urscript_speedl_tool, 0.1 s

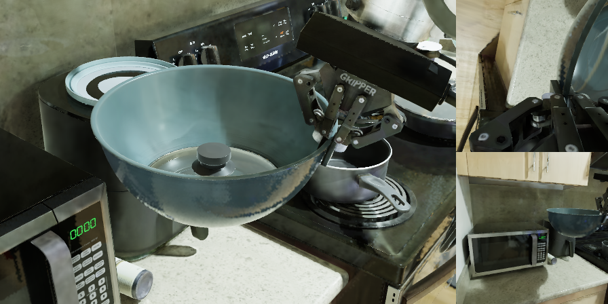R 112 315 569, -26 95 14, -87 -30 39, 6. Camera 648, 0 48 88, 100 0 0

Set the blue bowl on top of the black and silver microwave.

speedl(in_tool([0.080, 0.112, -0.019, 0.02, 0.03, -0.06]), a=5)
rq_move(254)
